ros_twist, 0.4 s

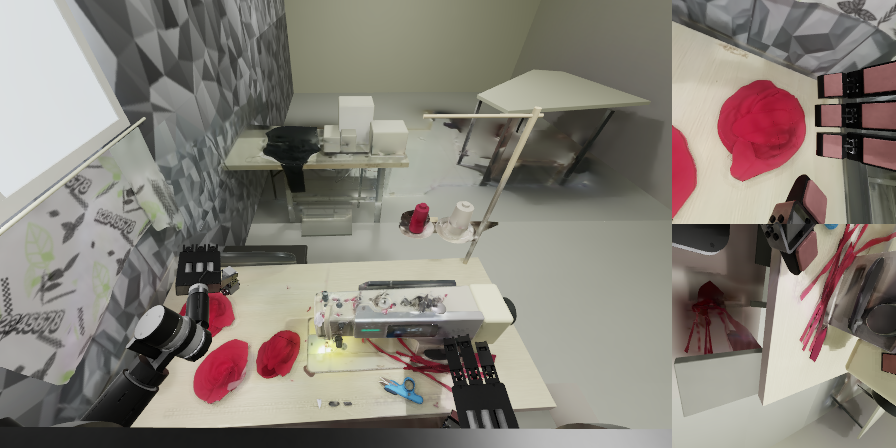R 313 -312 88, 62 52 -59, 67 -74 5, 106, tips -33 87 165, 57 192 211, 53 218 185, 34 245 163. L 625 392 143, 64 -44 -63, -44 -88 17, 42, tips -22 -99 157, -31 -140 156, -36 -161 132, -36 -179 105. Base. Camera 107 0 884, 73 1 -68, 0 -100 -1

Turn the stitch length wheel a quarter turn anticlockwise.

right_twist: {linear: {x: -0.001, y: -0.019, z: -0.014}, angular: {x: -0.66, y: 0.00, z: 0.00}}
right_gripper: {position: 0.106}
right_thumb: {thumb_x: 0.000, thumb_y: 0.000, thumb_z: 0.000}
right_index: {index_x: 0.003, index_y: -0.002, index_z: -0.002}
right_middle: {middle_x: 0.003, middle_y: -0.002, middle_z: -0.002}
right_ring: {ring_x: -0.002, ring_y: -0.001, ring_z: -0.001}
left_twist: {linear: {x: 0.000, y: 0.000, z: 0.000}, angular: {x: 0.00, y: 0.00, z: 0.00}}
left_gripper: {position: 0.042}
left_thumb: {thumb_x: 0.000, thumb_y: 0.000, thumb_z: 0.000}
left_index: {index_x: 0.000, index_y: 0.000, index_z: 0.000}
left_middle: {middle_x: 0.000, middle_y: 0.000, middle_z: 0.000}
left_ring: {ring_x: 0.000, ring_y: 0.000, ring_z: 0.000}
cmd_vel: {linear: {x: 0.000, y: 0.000}, angular: {z: -0.007}}
